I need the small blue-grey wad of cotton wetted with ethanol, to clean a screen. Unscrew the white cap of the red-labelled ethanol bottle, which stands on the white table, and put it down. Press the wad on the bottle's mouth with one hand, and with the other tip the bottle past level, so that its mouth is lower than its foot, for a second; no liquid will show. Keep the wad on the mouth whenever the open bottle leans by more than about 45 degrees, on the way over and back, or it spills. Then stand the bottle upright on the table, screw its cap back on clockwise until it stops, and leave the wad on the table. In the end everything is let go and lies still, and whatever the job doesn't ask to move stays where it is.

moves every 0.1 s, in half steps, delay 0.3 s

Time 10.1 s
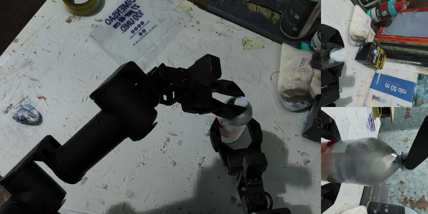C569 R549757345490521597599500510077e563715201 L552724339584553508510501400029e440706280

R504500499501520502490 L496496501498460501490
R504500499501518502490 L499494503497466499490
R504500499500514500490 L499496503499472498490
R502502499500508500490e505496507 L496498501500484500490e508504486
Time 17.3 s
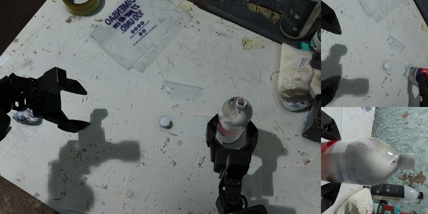C569 R550757345513521597599500486077e561715203 L446757348560579508511502401086e377685264

L371504509497518516500e497478514
L380512510501516515500
L396514508502512510500
L402514506500512511500
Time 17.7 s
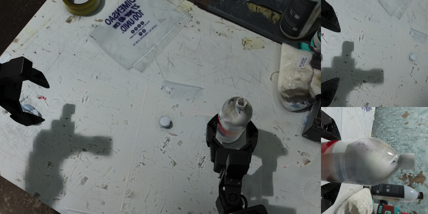C569 R550757345513521597599500486077e561715203 L422755349550587498496500400091e373675268

L430512507501508508500
L458506507
L482504502
L494504500
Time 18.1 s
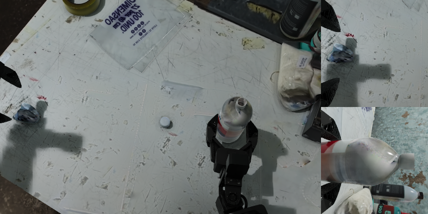C569 R550757345513521597599500486077e561715203 L400757351542590494485500401092e374674272

hold
hold
hold
L502510499
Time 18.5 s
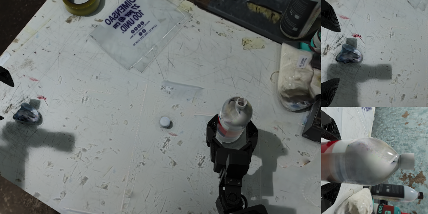C569 R550757345513521597599500486077e561715203 L398758351542591494485501401092e376675273

L504520500
L509542501
L512558504
L514562503
L515556505499496498500
L512544504500496500492
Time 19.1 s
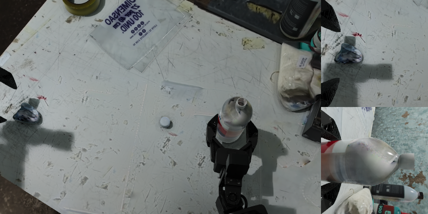C569 R550757345513521597599500486077e561715203 L398764351541591494484500401092e378678274

L511536502500498500492
L507522502500500500491
L507514502500500500495
L503506503502500499460
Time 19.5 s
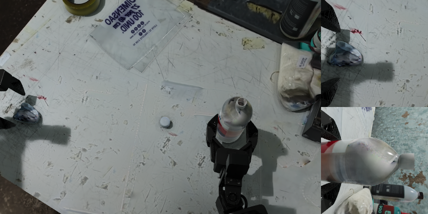C569 R550757345513521597599500486077e561715203 L401775351541591494486500401087e384684277

L503502501502500499460
L501500502500500500460
L499500503500500500460
L499500503500500500460
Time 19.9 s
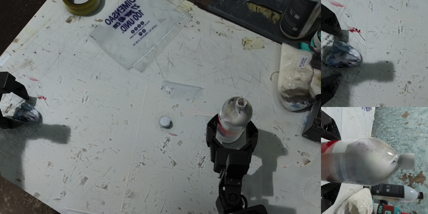C569 R550757345513521597599500486077e561715203 L401777351542591494485500401067e386685278

L500500500500500500460
L500500500500500500460
L500500500500500500460
hold
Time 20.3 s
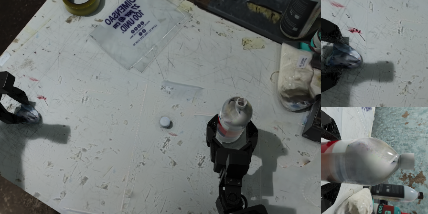C569 R550757345513521597599500486077e561715203 L401777351542591494485500401043e386685278

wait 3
L502492499
L504482500
L515462499
L526448497
L556436494500506500490
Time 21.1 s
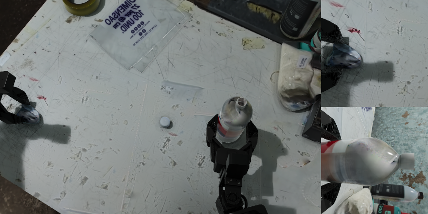C569 R550757345513521597599500486077e561715203 L402775351542591494486500401043e384684277

L579432490500508500490
L608434488502510499490
L623438487503510501490
L634438487502510499490
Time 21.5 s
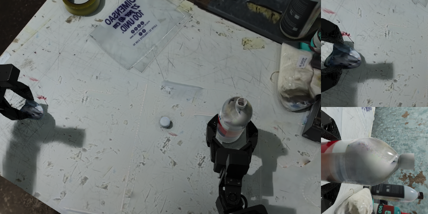C569 R550757345513521597599500486077e561715203 L412764351542590493485500401043e379680274

L634436489502512499490e527520520
L636436488502512499490e539528530
L643434488501510497490
L639434489501510497490
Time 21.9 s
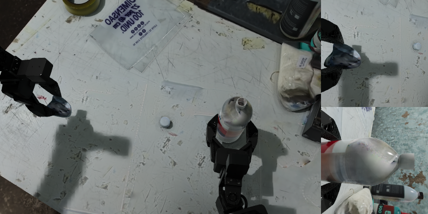C569 R550757345513521597599500486077e561715203 L436752349540591491480500402043e380679275

L639436489501512497490
L639436489501512497490
L641434489501512497490
L640434487501510497490
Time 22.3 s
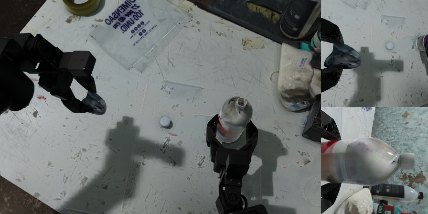C569 R550757345513521597599500486077e561715203 L462740346540591489474499403043e390684283

L640436487502510499490e589478563
L638438487502512499490e593464562
L631438492502510499490
L628450489500508500490
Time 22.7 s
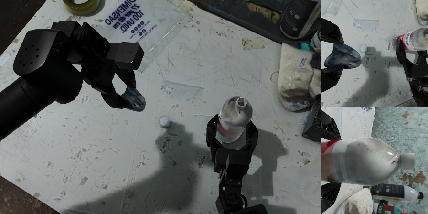C569 R550757345513521597599500486077e561715203 L489727344540591486468499405043e407684294

L626458488500508500490
L619476488e595460527
L613488488e590460518
L604498492
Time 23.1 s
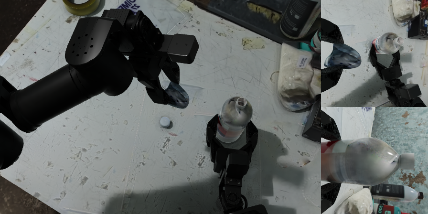C569 R550757345513521597599500486077e561715203 L512718343539591485464500407043e425679302

L605500489
L595502491
L585500492
L558500496
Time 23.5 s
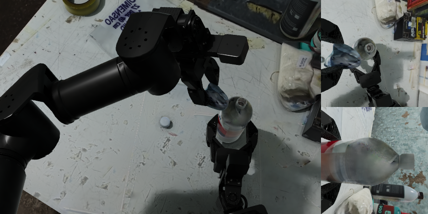C569 R550757345513521597599500486077e561715203 L537716341539591484463500407043e445672305

L539500496e532474499
L517500500e510480503
L503498503
hold
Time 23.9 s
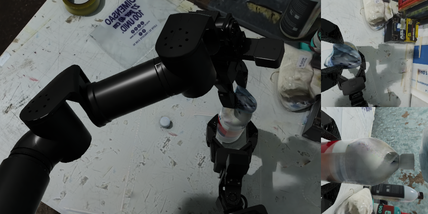C569 R550757345513521597599500486077e561715203 L549716339539590483462500407043e457670303

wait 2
L500504500
L498508501
L498516501
L497520503
L497518503
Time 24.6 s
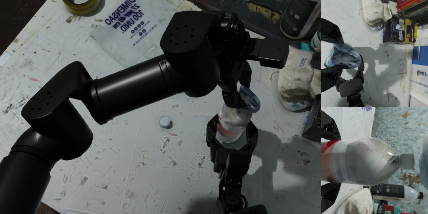C569 R550757345513521597599500486077e561715203 L550717340539591484462500407043e458668303

L498514501
Re513494506 L500510500e493494505
Re515492507 L499510498e493494505
R501494502 L493504505
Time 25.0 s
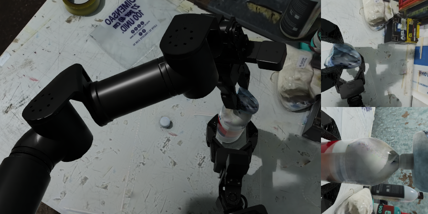C569 R550757345513521597599500486077e561715203 L550720340539591484462500407043e458669303

R501490502 L493496505
R505482509500500494490 L492488512500498494490
R507476514498500488490 L489484517498498488490
R513468525499498479490 L483484528497496480490
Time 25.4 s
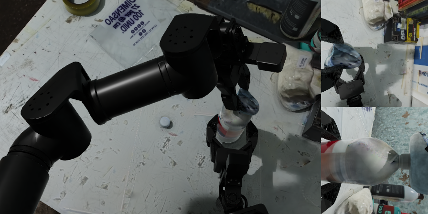C569 R550757345513521597599499487077e563714204 L550720340539591484462500407043e456668304

R517460534501496474490 L478484534495494474490
R518446544500492466490 L469482543493492464490
R519434553500492460490 L465476549493492458490
R517414558503490456490 L457476550494490455490
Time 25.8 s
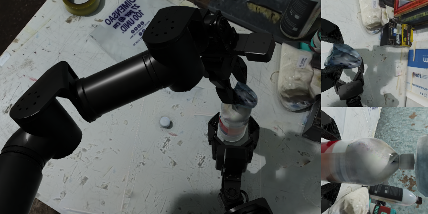C569 R552757347514524596599488488077e565712206 L548717343549586483464503407043e451671304

R511402560504488454490 L456472548495488453490
R508396557504488454490 L454472543495488451490
R505394554504488454490 L453472541495490451490
R498388548506486453490 L453474534495490451490
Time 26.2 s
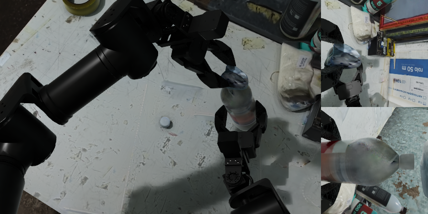C569 R557750355516525595591458495077e570707213 L542711352573566484470509405043e437680302

R495386544507486450490 L452474532495488451490
R489382540507486450490 L451476524497488452490
R483380536507486450490 L452474520497488452490
R479374531508486452490 L455474512499490451490
